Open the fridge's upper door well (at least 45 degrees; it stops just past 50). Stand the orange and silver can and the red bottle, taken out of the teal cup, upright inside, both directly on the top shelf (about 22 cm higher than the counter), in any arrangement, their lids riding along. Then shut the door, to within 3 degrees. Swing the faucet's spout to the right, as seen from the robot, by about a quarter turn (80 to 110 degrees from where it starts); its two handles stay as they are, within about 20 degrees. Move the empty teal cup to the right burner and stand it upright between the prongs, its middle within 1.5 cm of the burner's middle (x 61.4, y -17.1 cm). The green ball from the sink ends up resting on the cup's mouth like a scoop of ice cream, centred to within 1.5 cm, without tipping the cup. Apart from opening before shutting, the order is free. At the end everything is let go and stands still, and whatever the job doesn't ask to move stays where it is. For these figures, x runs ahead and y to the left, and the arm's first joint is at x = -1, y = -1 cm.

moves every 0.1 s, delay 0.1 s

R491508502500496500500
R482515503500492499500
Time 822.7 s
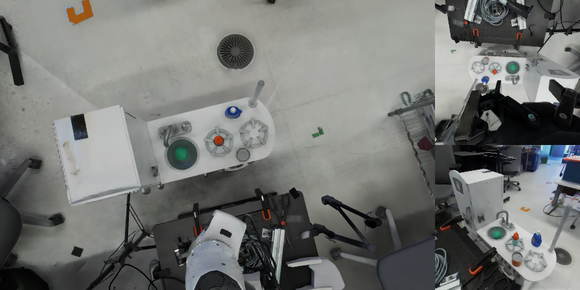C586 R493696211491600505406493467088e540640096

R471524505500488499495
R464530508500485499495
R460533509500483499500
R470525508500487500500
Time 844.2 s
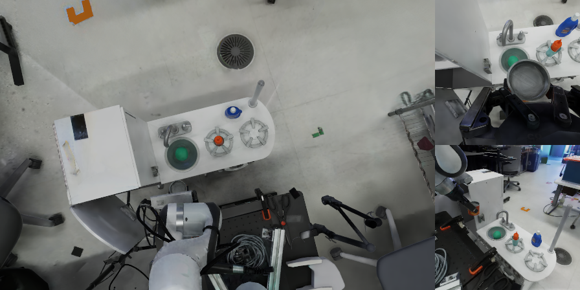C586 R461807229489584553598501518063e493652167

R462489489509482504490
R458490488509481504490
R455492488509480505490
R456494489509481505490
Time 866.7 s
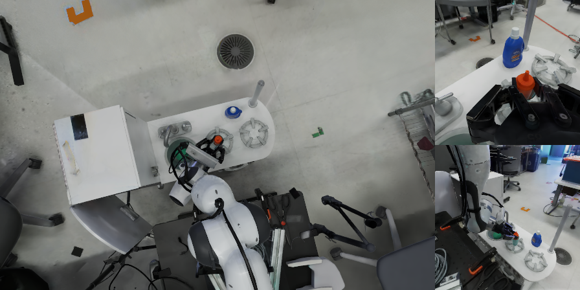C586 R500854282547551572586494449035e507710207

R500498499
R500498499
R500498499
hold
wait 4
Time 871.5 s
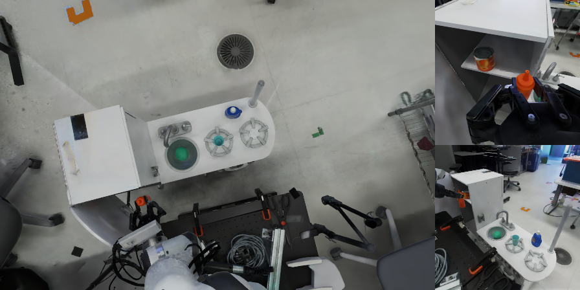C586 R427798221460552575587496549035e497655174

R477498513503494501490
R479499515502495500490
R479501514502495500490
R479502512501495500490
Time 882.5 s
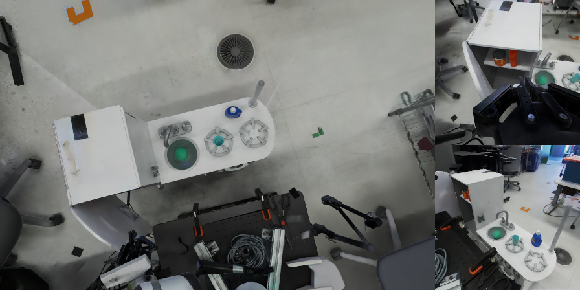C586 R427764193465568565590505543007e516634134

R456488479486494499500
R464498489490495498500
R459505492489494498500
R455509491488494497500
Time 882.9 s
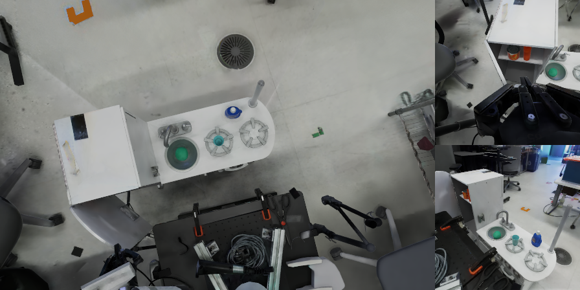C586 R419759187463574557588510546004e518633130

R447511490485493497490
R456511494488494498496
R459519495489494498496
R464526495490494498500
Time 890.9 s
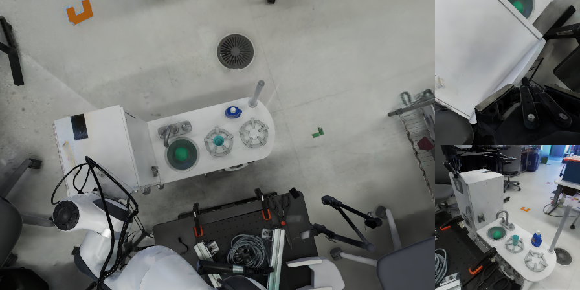C586 R413775222502600499582498442000e504651174

R498498508
R498498508
R508494498501499502500
R519489488501501502500
R519489488
R532484485503506502517
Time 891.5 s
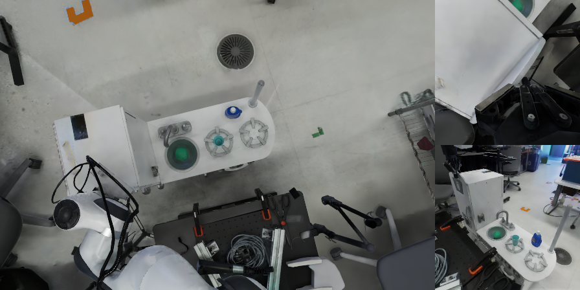C586 R413775222501600498581498441000e504650173

R543480482503511501517
R547479480504513501515
R554477482505518500520
R557476482505521500514
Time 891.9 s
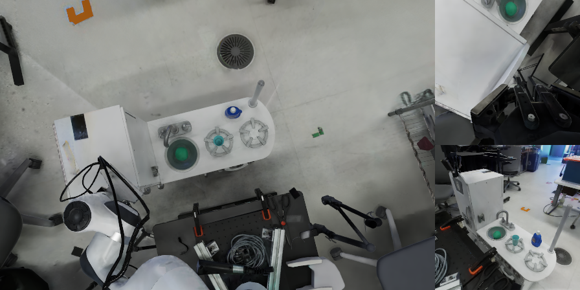C586 R420771221499600498574500433018e508645168

R550481483505518500512
R553482485505520500517
R555484486505523500514
R556489491505527499523
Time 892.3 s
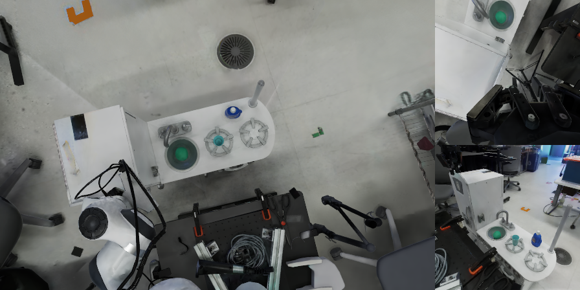C586 R431764220497600500558502419043e513639156

R556494497505529499513
R551504504504529499519
R546512510503529499512
R538522516501530499515
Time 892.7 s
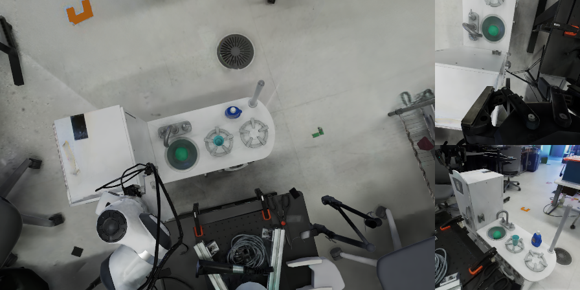C586 R441762222497600503537504407059e516636149

R532528520500530499509
R524536524500528499511
R518541527499526499500
R511535522499520499500
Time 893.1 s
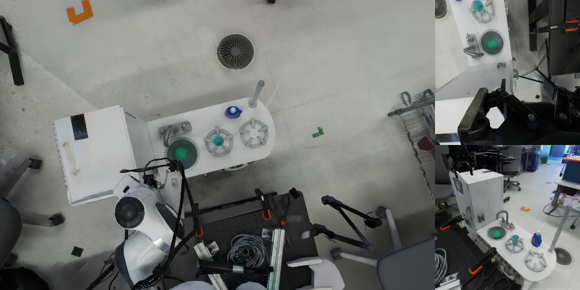C586 R449768230498600503508503400074e517637154

R506535523498518500500
R503535525498519500500
R502533524498517500500
R500536525498517499505
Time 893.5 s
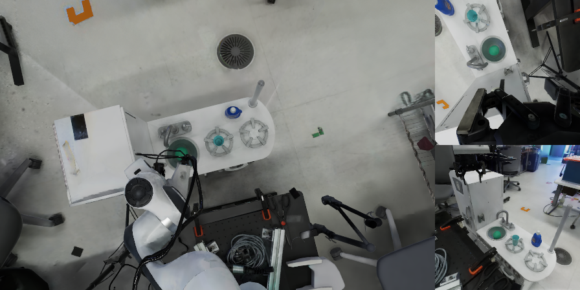C586 R452777238497600500488500401076e517642166

R497538526498518499505
R495538526498517500500
R494539527498517500500
R494540529498517500500
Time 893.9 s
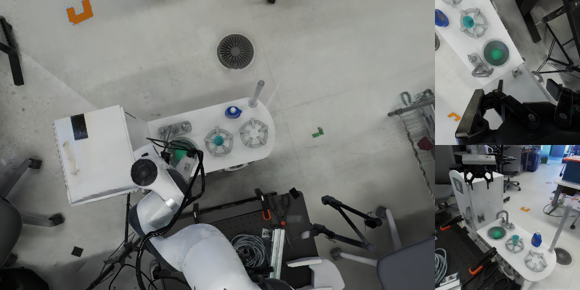C586 R452787246497600497470496405081e515650177

R493540530498518500500
R494530521499513499500e488525523
R493529521499512499500e487526521
R492530522499514500500
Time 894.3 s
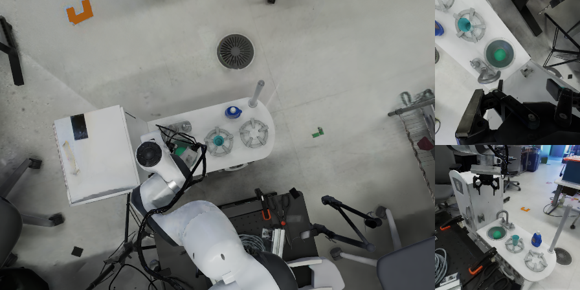C586 R451798255496600494455493411081e512659187

R491532525498516500500
R492525519498513501500
R492528520497514501500
R492529521496515501500
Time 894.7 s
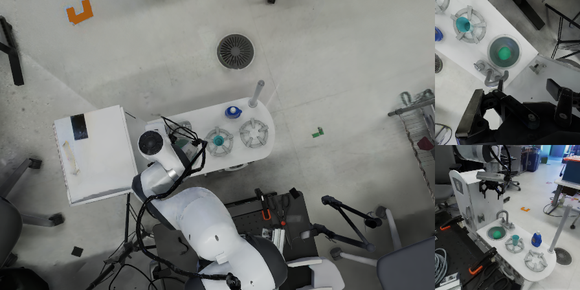C586 R450806263495600494444492418081e509668193

R491532525496517501500
R492525518496513500500
R492527519496514500506
R491529521495515500506
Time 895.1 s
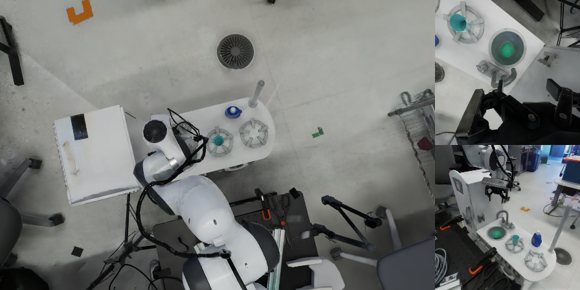C586 R449815271493599493433490426081e507678199

R490531525495517500505
R491526520496514500500
R491530519496514501500
R491533519496515501500
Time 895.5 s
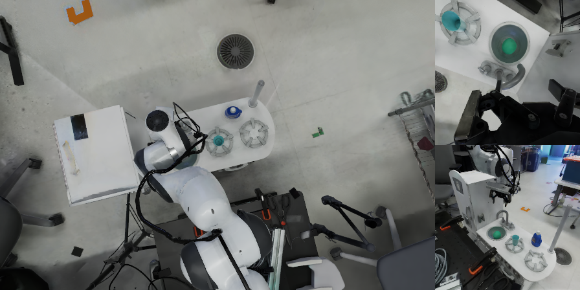C586 R447825279491599491423487438087e504691203

R492535520496516501500
R493540517497517500500
R493545512497518500500
R494538507498515500500
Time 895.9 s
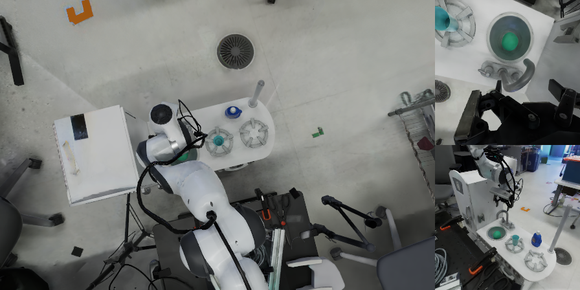C586 R447835283490599490416486448087e503702205

R496536503498511500500
R498533501499508499500
R504520499500498497488
R509508497500488495488
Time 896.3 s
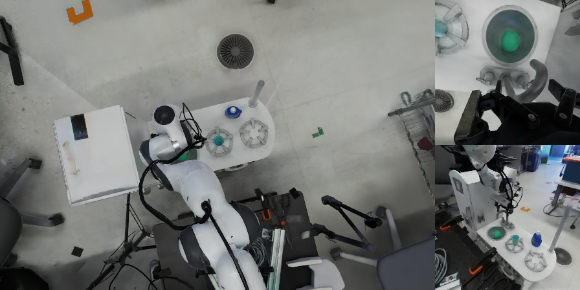C586 R447847284490599490411486456086e501713205

R514497497501480494481
R518491498501475493491
R523489499500473492482
R526487500500473491491
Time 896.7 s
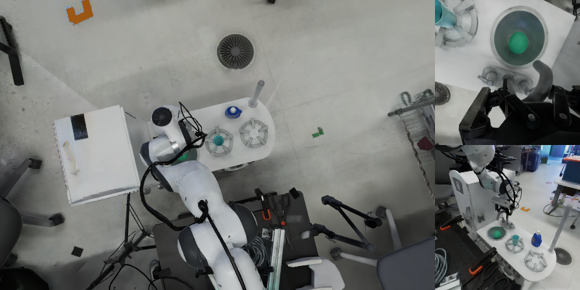C586 R449849284496599490420491441065e500716205

R527486503500472491483
R527485505500472491491
R525485507500473491483
R522485508500476492491
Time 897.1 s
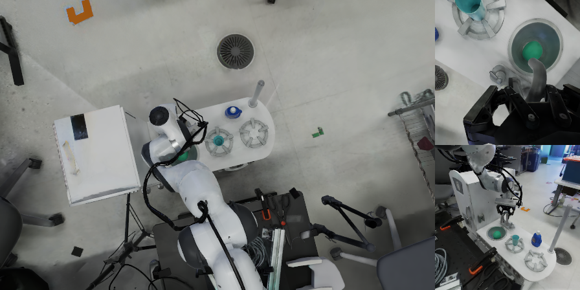C586 R456848286506600492438497422046e500715205

R518486508499479492493
R513488504499486494500
R510489504499488495491
R509491504499489496491
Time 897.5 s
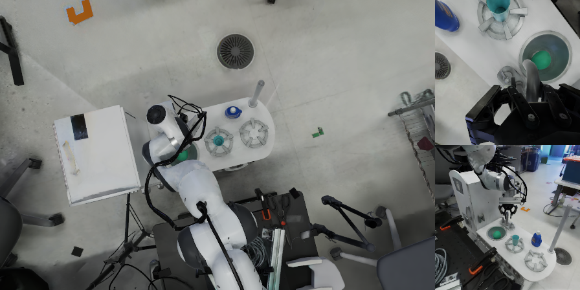C586 R460846289512599494453500412037e500715205

R510492506500488496493
R510493507500488496500
R510494507500488495500
R508495505499491496500
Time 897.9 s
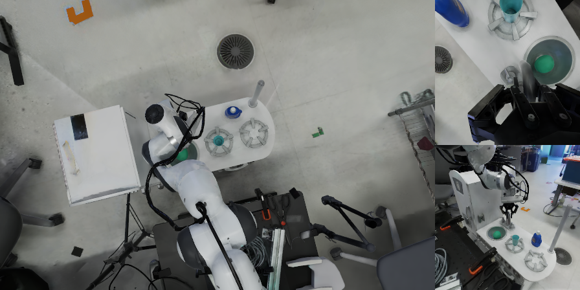C586 R461845291516599496462502407029e499715205

R506496503499494497500
R505497502500496498500
R505498501500497498500
R505498500
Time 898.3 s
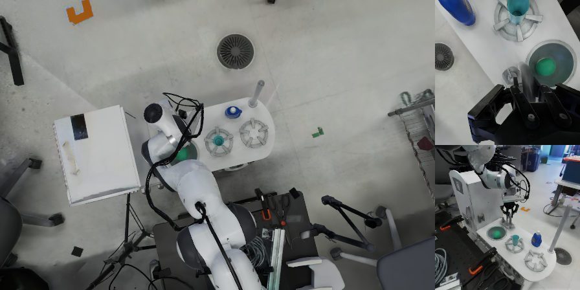C586 R462844292517598496467502406029e499716205

R504498500
R504498500
R503498499
R502498499
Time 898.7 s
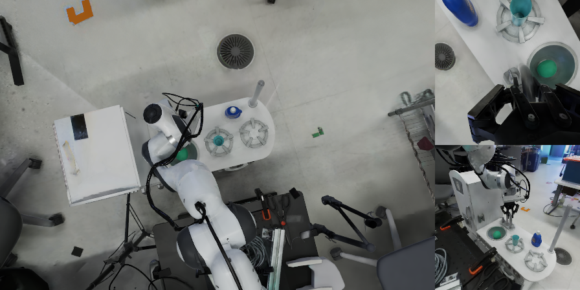C586 R463844292519598497469503405029e499716205

R501498499
R500498499
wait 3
R499498499
R499498499
R499499499
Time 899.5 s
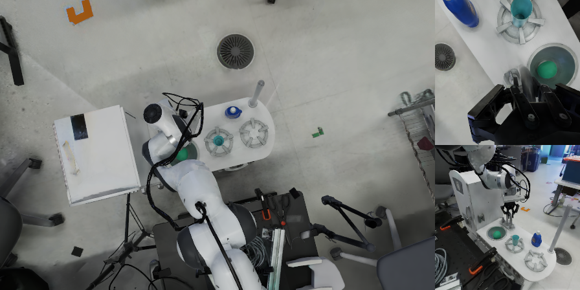C586 R463844292519598497469503405029e499716205

hold
hold
hold
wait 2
R502491497500500500519
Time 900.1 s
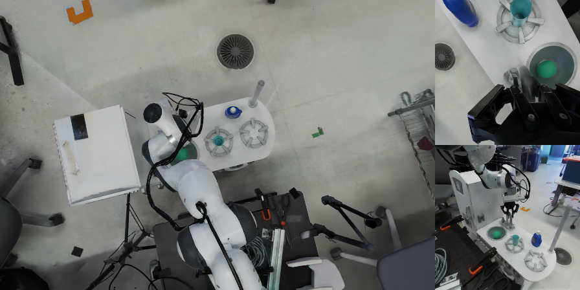C586 R463844292519598497469503405029e499715205

R504481495500500500519
R508472492500500500536
R510466489500500501527
R522469483500499504533
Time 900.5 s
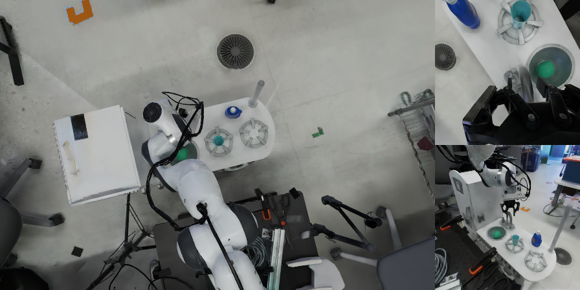C586 R464840292519598496469503405055e500711205

R532475479501498507523
R533484479501498507514
R539494476501497509506
R540500475502497510500
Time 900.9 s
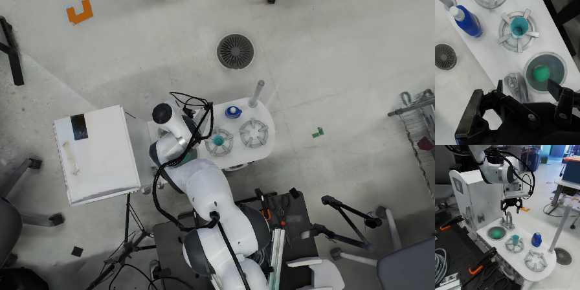C586 R471833289515599497470501405083e507698206

R541505475502496511500
R542512477502497510500
R540518481502498509500
R537522484503498508500
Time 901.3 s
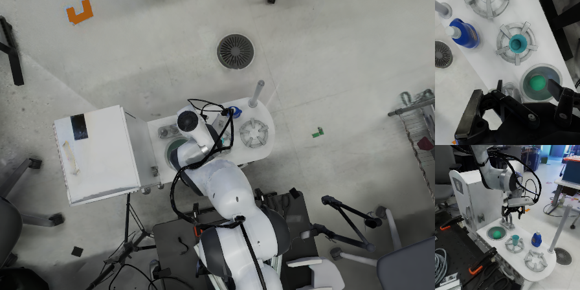C586 R484836284506600497474499404083e517692207

R531529489503499506500
R526534494502499504500
R521538498502500503500
R515541502503500502500
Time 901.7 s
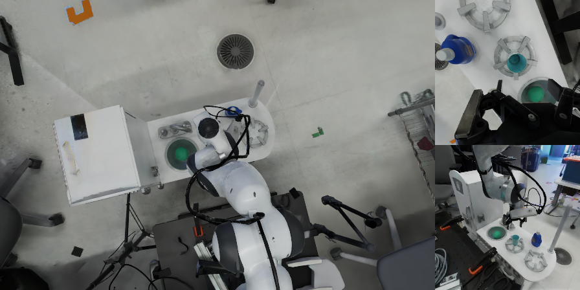C586 R495844279501600497475497403083e524694208

R512541505503500502500
R510538508504500501500
R509533510504501501500
R507525512504501500500
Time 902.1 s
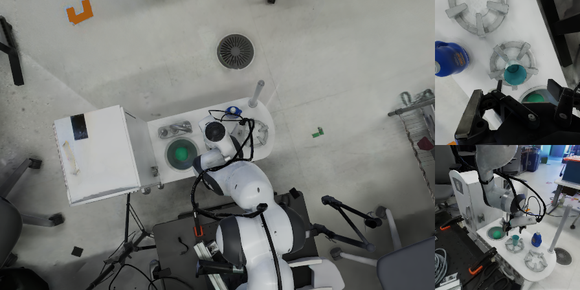C586 R498852277500600496476496403083e526699209

R505521512504501500500
R504519512504500500500
R504519511504500500500
R504520510504500500500
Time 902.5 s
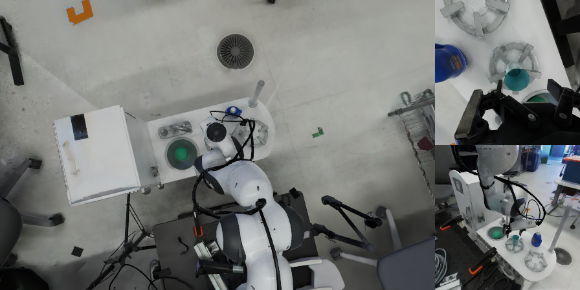C586 R498856277500600496476496403083e526703210

R504520509504501500500
R504520509504501500500
R504519510504501500500
R504516510504500500500
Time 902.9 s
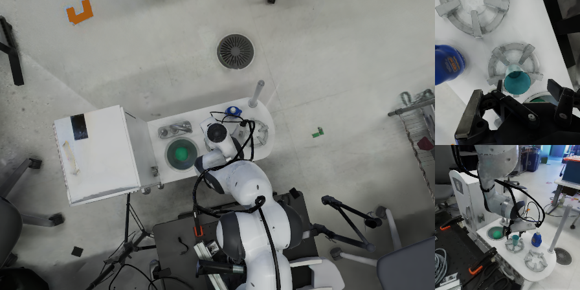C586 R498859277500600496475496403083e526705210

R504513510504500500500
R504510510504500500500
R504509510504501500500
R504509510504501500460
